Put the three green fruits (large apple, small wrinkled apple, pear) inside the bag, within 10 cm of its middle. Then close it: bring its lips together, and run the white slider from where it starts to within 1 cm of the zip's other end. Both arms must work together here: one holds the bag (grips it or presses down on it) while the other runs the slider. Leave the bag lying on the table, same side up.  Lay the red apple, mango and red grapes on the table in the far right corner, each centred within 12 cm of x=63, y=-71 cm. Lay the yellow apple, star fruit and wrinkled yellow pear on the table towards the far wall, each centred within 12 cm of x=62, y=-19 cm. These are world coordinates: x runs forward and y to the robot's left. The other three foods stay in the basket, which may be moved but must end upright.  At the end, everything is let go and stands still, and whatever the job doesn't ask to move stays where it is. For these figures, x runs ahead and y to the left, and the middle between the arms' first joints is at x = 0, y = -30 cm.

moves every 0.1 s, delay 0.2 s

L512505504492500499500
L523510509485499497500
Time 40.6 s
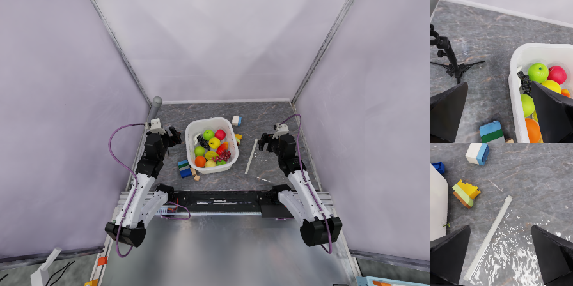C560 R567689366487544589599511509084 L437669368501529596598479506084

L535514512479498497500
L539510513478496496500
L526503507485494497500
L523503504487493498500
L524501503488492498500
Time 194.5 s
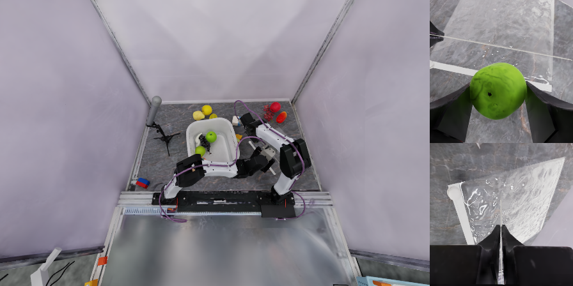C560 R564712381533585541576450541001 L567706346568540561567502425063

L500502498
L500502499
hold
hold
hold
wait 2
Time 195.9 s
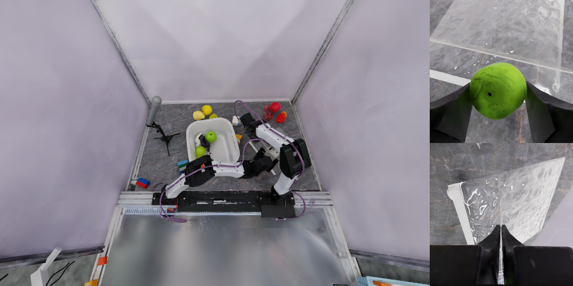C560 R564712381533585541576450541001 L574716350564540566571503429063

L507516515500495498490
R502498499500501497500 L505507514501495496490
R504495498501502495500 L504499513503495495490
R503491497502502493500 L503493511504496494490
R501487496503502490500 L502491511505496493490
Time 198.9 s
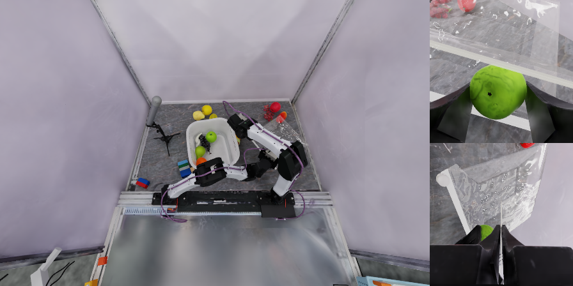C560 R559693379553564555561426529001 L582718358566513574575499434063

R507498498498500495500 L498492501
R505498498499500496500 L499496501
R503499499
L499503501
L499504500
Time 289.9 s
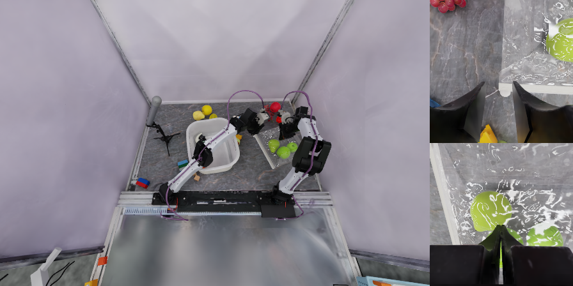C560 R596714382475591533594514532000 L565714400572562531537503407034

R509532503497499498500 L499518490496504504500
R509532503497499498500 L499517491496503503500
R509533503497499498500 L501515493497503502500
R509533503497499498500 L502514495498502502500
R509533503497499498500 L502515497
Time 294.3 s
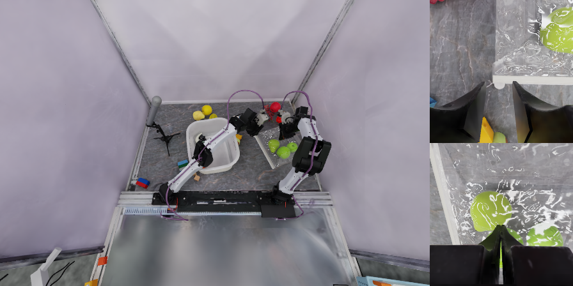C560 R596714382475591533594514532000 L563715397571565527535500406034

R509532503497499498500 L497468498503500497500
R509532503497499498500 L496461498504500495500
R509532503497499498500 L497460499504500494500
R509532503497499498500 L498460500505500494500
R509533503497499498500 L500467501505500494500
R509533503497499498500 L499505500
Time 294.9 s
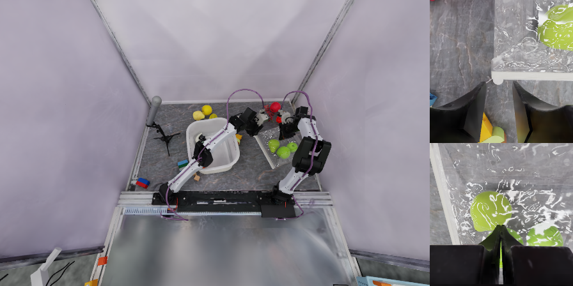C560 R596714383475591533594514532000 L562708396572564528535501406034

R509533503497499498500 L496529498496500505500
R509533503497499498500 L498527500497499504500
R509532503497499498500 L500524501497499503500
R509532503497499498500 L500523502498499503500
R509533503497499498500 L500500500500500500500
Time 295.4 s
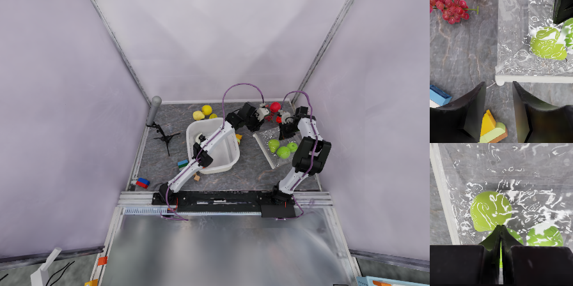C560 R596714383475591533594514532000 L562699396575559530535503406034

R509533502497499498500
R509532503497499498500 L500500500
R509532503497499498500 L500499500
R509533502497499498500 L500498500
R509533503497499498500 L500496500
R509532503497499498500 L500495501
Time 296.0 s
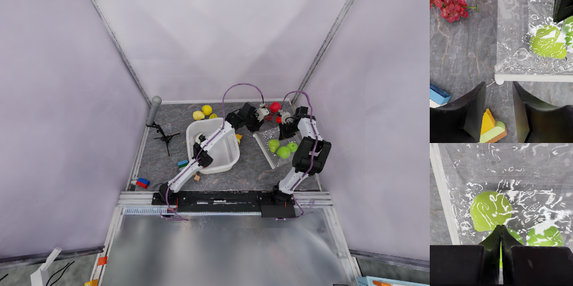C560 R596714383475591533594514532000 L561699396575560529535502406034

R509533503497499498500 L500495500
R509533502497499498500 L499494500
R509532503497499498500 L499491500
R509532503497499498500 L499490500
R509533503497499498500 L499490500
R509533503497499498500 L499488500
R509533503497499498500 L499484501
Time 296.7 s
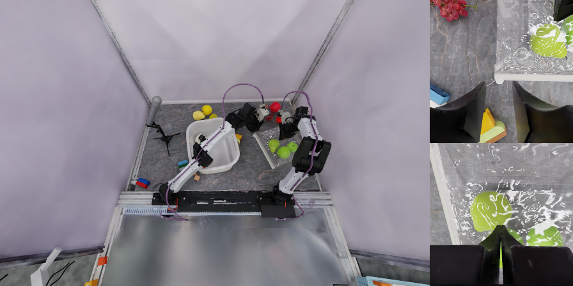C560 R596714383475591533594514532000 L561700395574560529535502406034

R509533502497499498500 L499479501502500497500
R509533502497499498500 L500469502504500495500
R509533503497499498500 L501462503506500494500
R509533502497499498500 L501462503506500494500
R509533502497499498500 L501462503506500494500
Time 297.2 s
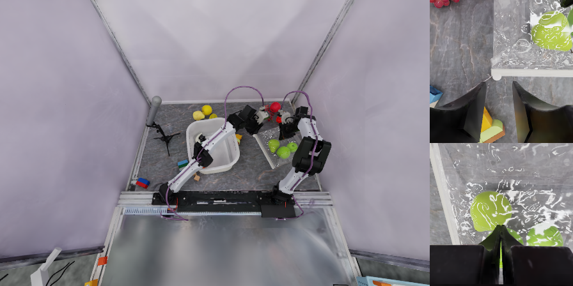C560 R596714383475591533594514532000 L561706395572565526534500406034

R509533503497499498500 L501463503505500494500
R509533503497499498500 L500465502505499494500
R509533503497499498500 L500468502504499495500
R509533502497499498500 L500476502503499496500
R509533502497499498500 L498492501
R509532503497499498500 L498501501
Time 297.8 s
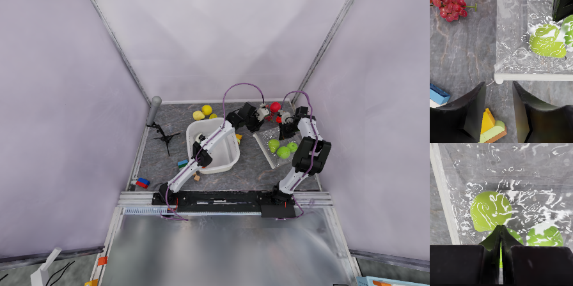C560 R596714383475591533594514532000 L561698395575560529534502406034

R509533503497499498500 L499510501
R509532502497499498500 L499513501498500502500
R509532502497499498500 L499510501
R509533503497499498500 L499508501
R509533503497499498500 L499508501
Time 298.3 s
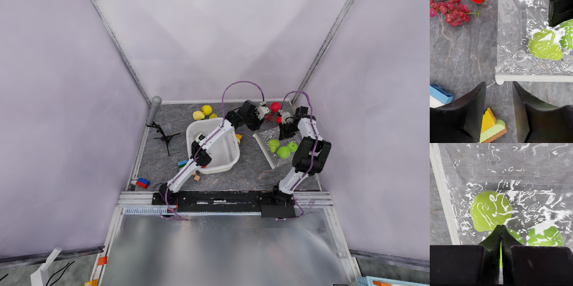C560 R596714383475591533594514532000 L561695395576558530534503406034

R509533502497499498500 L500509501
R509533502497499498500 L501512503499499501500
R509532503497499498500 L503519504498498501500
R509533502497499498500 L504527505497497502500
R509533502497499498500 L505532507497496502500
R509533503497499498500 L505533507498495501500
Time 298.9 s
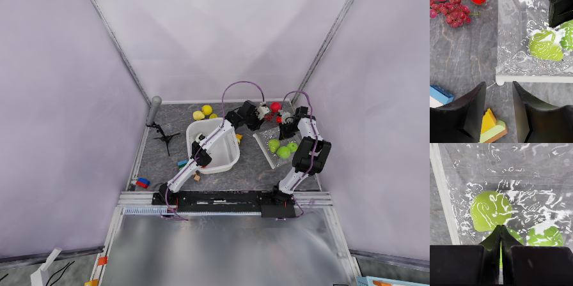C560 R596714383475591533594514532000 L562696395576558530534503406034

R509533503497499498500 L503533507499495500500
R509532503497499498500 L500534504499494499500
R509533502497499498500 L500500500500500500500
R509533502497499498500 L500500500
R509533503497499498500 L500505499
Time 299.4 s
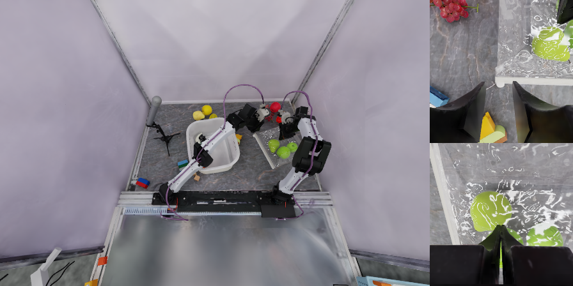C560 R596714383475591533594514532000 L563700397575559530536502407034

R509533502497499498500 L500505499
R509533503497499498500 L500504499
R509533502497499498500 L499503499
R509533502497499498500 L500499499
R509533502497499498500 L500491499
R509533503497499498500 L501490499
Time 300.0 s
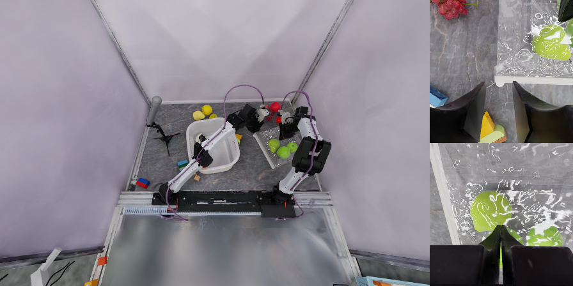C560 R596714383475591533594514532000 L562703396574560530536501407034

R509533502497499498500 L501483500502500498500
R509533502497499498500 L501482500502500497500
R509533502497499498500 L501481500502500497500
R509532502497499498500 L501476500503500496500
R509533502497499498500 L501477500503500496500
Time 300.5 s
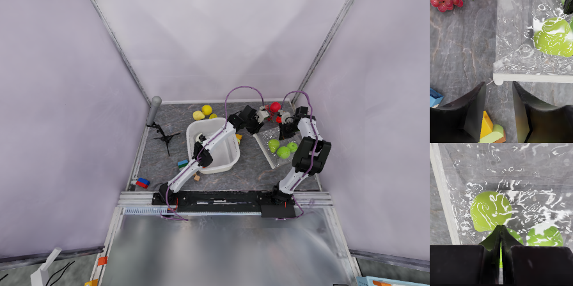C560 R596714383475591533594514532000 L562706396572563528536500407034

R509533502497499498500 L501481500503500497500
R509533502497499498500 L501486500502500498500
R509532503497499498500 L501493500
R509533502497499498500 L500498500
R509532502497499498500 L501504500
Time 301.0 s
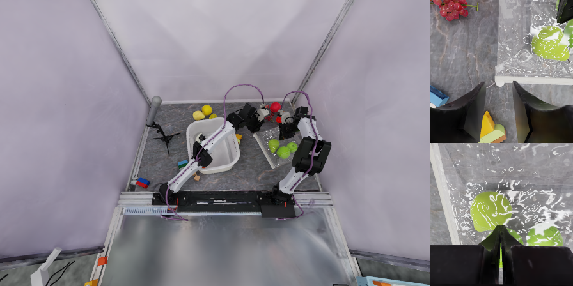C560 R596714383475591533594514532000 L562700396575560530536501407034

R509533502497499498500 L501510500
R509533502497499498500 L500515499
R509533502497499498500 L500512499
R509533503497499498500 L500507499
R509533502497499498500 L500505499
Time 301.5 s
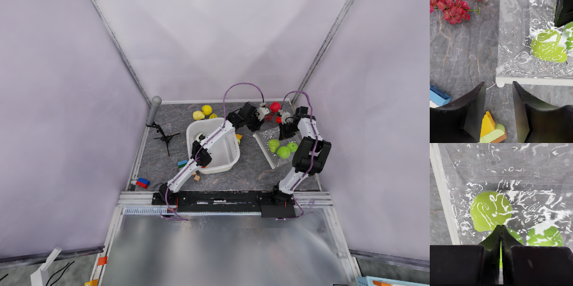C560 R596714383475591533594514532000 L562699396575559530536502407034

R509533502497499498500 L500502499
R509532502497499498500 L500501500
R509533502497499498500
R509533502497499498500 L500486499502500498500
R509533502497499498500 L499471499504500496500
R509533502497499498500 L497454497506500494500
R509532502497499498500 L496436496507500491500
R509533502497499498500 L492422494509500490500
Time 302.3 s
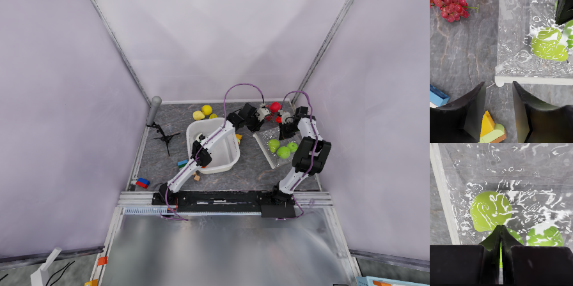C560 R596714383475591533594514532000 L563699396575559530536502407034

R509533502497499498500 L489415492509500489500
R509533502497499498500 L487415490509500489500
R509533502497499498500 L486424489509500490500
R509533502497499498500 L490453493505500494500
R509533502497499498500 L495478496502500497500
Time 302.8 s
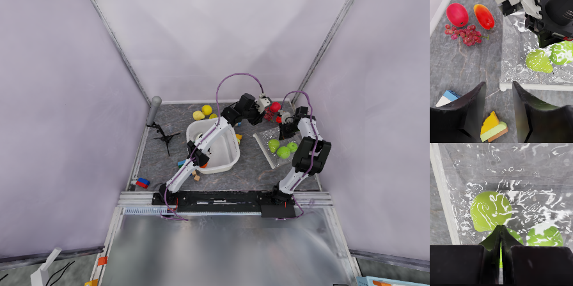C560 R596714383475591534594514532000 L560673394582546536537507407034

R509533503497499498500 L497495498
R509533502497499498500 L498501498
R509533502497499498500 L498502499
R509533502497499498500 L498501499
R509533502497499498500
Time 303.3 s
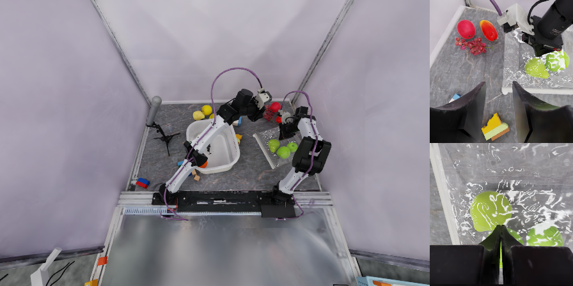C560 R596714383475591534594514532000 L559664393584540537537509408034

R509533502497499498500
R509533502497499498500
R509533502497499498500
R509533502497499498500
R509533502497499498500 L501502501
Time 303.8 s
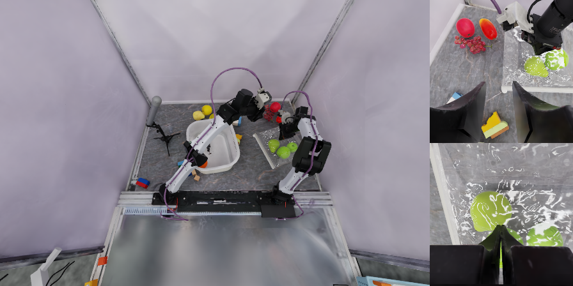C560 R596714383475591534594514532000 L558664393583541537537508408034

R509533502497499498500 L501503501
R509533502497499498500 L501503501
R509533502497499498500 L501504501
R509533502497499498500 L501505500
R509533502497499498500 L500507500499499502500
R509533502497499498500 L499509500498499502500
R509533502497499498500 L497518499496499504500
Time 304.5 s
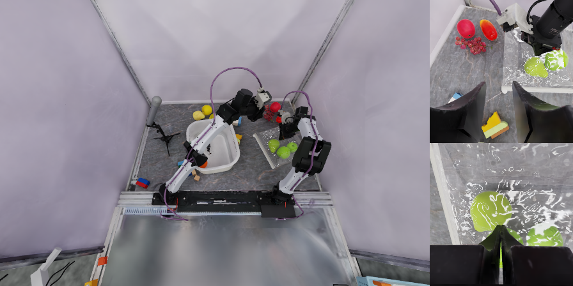C560 R596714383475591534594514532000 L558663393584540537537509408034

R509533502497499498500 L495521497495498505500
R509533502497499498500 L493524495495498505500
R509533502497499498500 L490530494494497506500
R509533502497499498500 L487528492495497504500
R509533502497499498500 L486524492496496502500
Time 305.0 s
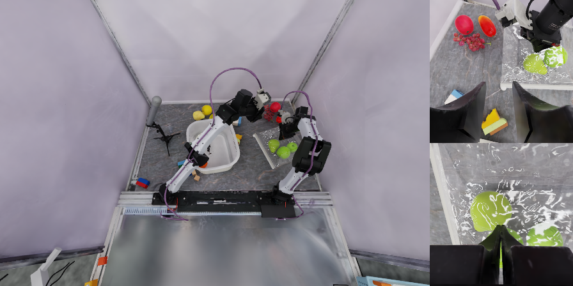C560 R596714383475591534594514532000 L557666392582544536537507407034

R509533502497499498500 L487521492498496500500
R509532502497499498500 L489517494499496499500
R509533502497499498500 L491513496501496497500
R509533502497499498500 L492512497502496496500
R509533502497499498500 L493510497503497496500
